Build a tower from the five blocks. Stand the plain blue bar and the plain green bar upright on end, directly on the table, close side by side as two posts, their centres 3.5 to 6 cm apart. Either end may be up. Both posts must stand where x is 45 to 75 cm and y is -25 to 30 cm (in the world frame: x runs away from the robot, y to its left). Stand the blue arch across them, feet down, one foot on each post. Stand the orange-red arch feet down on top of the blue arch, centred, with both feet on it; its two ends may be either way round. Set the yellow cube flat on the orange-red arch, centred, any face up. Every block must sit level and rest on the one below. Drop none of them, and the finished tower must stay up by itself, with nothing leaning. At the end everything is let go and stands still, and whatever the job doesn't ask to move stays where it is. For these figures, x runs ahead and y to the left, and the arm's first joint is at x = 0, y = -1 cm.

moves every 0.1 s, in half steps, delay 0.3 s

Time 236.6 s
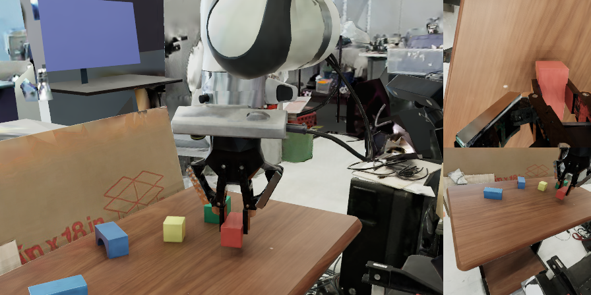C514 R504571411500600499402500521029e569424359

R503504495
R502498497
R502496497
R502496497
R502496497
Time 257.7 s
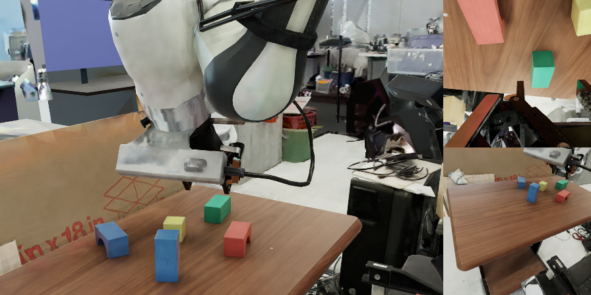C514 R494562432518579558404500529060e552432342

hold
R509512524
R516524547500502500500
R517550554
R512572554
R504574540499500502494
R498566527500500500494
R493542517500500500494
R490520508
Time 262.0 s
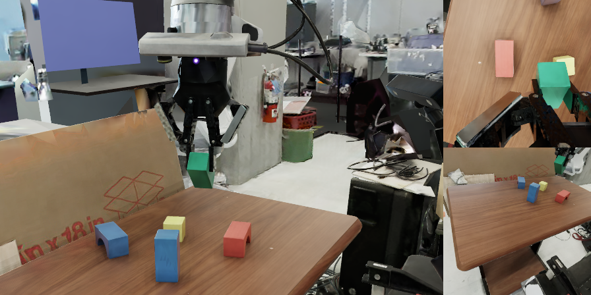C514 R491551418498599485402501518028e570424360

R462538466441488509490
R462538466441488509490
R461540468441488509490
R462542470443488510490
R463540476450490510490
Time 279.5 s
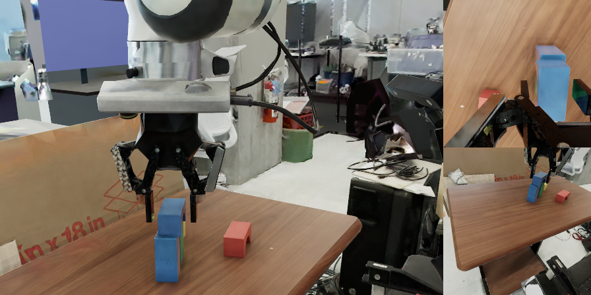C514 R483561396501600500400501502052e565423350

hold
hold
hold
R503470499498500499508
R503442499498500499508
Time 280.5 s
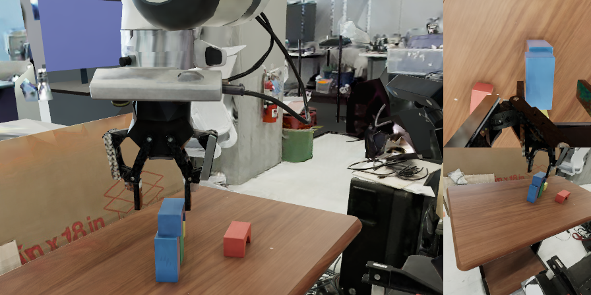C514 R480556398500600500400500501060e566423350

R586488528499518497500
R588530524499518497500
R585554522499518497500
R577566522501518498500
R567568521501516498500
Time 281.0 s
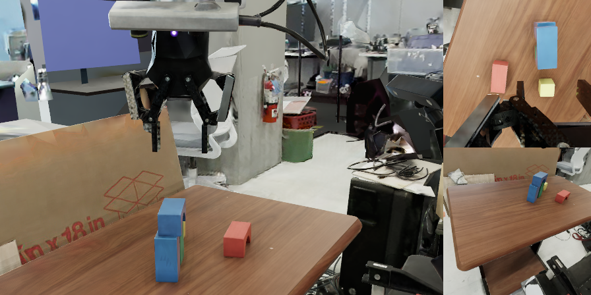C514 R487541404499600500400499508060e575416348

R556564519503514499500
R545556515502512501500
R532538509502510501500
R526530506500508500500
R523524504501506498500
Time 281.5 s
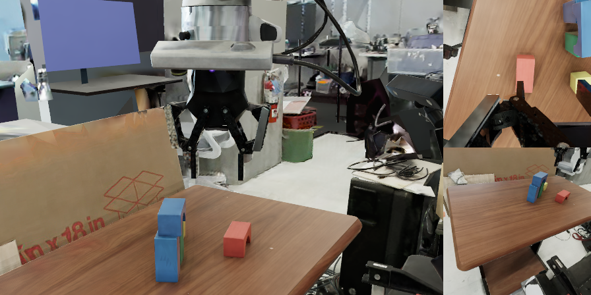C514 R499552409500600499401501517060e575417351

R523522504
R523522504503506499500
R523522504
R521520503
R522520502
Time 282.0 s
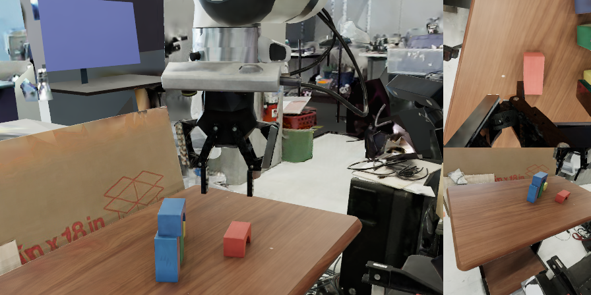C514 R501558410501600499402501520060e573419353

R522518502
R519514500
R517508499
R515504497
R514502496
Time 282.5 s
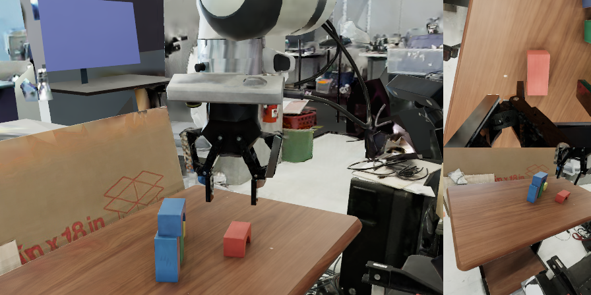C514 R503561412501600499402501521060e572420354

R513502498
R514502496
R514500496
R509498496
R505496496
R500492496
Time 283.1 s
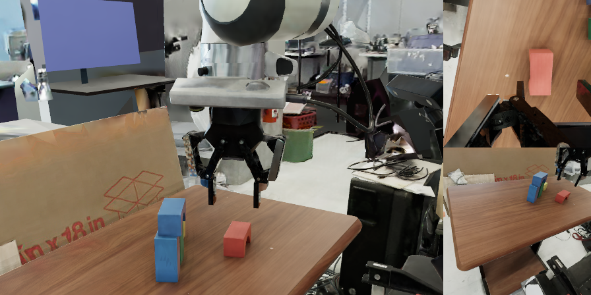C514 R504563412501600500402501522060e572420354

R499492495
R500492496
R502494497
R503496499
hold
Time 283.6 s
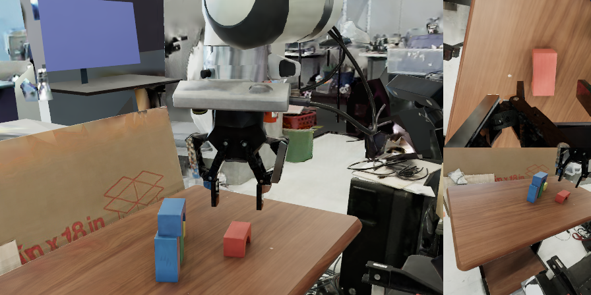C514 R504563412501600500402501521060e572420354

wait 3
R500524500
R500548500
R497568501
R495582504
R492580505500500500494
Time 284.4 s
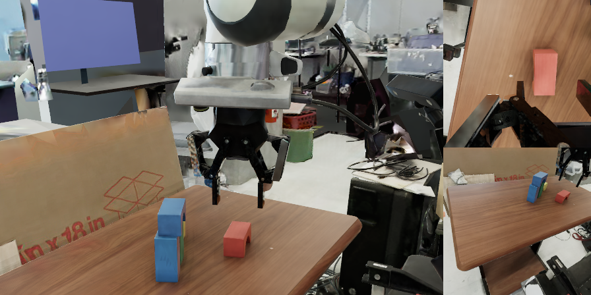C514 R505562411501600500402501522060e572420354

R490570506500500500494
R487548506499500502495
R484528507
R482516508
R481510509
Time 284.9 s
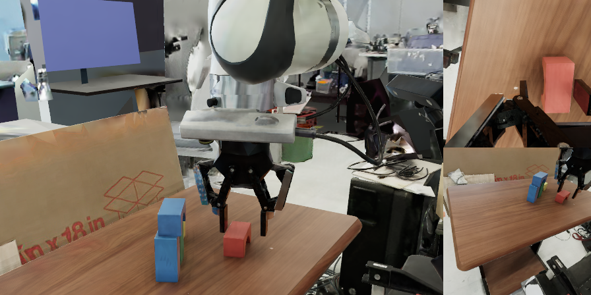C514 R507573410501600500403501523053e568424356

R481510509
R481510509
R483512509499498502460
R489512507500498500460
R494512506500498500460
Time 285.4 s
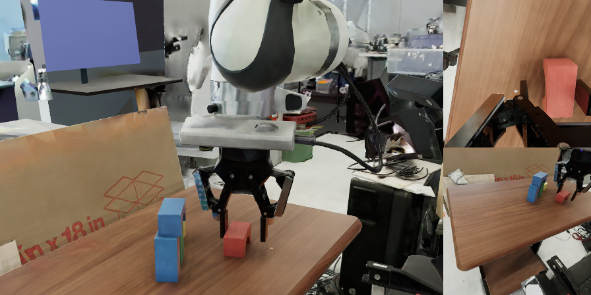C514 R506574411501600500403501524053e567425357

R498508503500498500465
R502506501500498500471
R503506499500498500471
R504506498500498500471
R504506498
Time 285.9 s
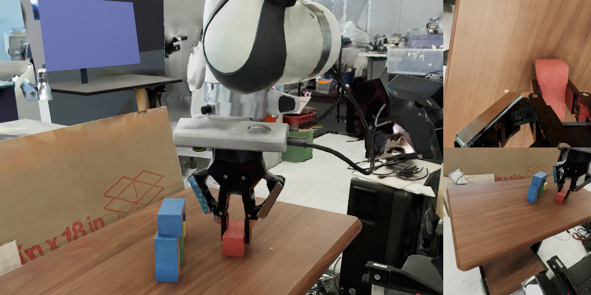C514 R504575412500600500403500523029e566426358

R504506498
R504506498
R504506498
R504480498
R504456498
R500410496
R497366494
R490328482499496497490
R495350481
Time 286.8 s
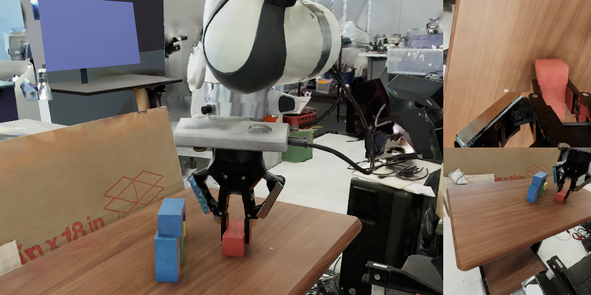C514 R504574412499600500402499522029e568424357

R491346472502492497490
R478358459502488497490
R462358447503484495490
R448386439503480495490
R440416437504478493490
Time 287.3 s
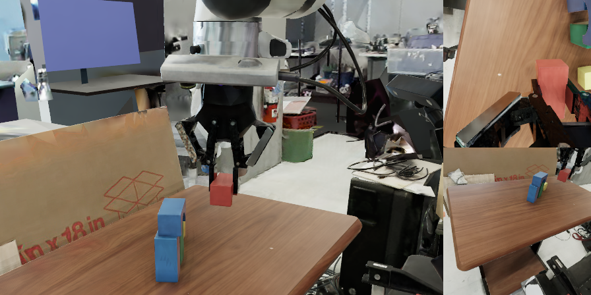C514 R499552410498600499402498520029e575418351

R444448441504480493490
R460490458504484493490
R475516476505488491490
R487532490507492492490
R489532498506494494490
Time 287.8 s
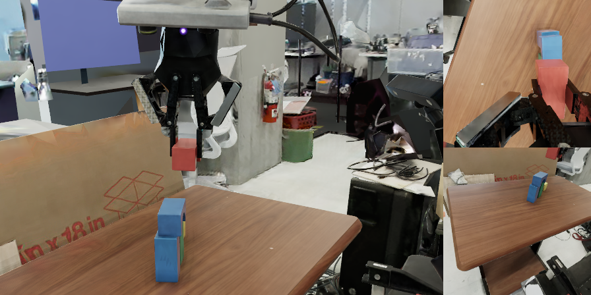C514 R487540399497600497400497508029e577415346

R487524502508496495490
R491506504506496497490
R494498506508496498490
R498494508508498498490
R500494507508498498490
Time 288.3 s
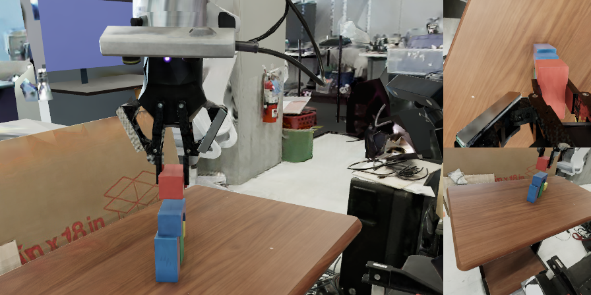C514 R484549395499600496400499504029e572418348

R501496505508498498490
R501498505506498497490
R501500505506498497490
R501494505506498497490
R501492505506498497490
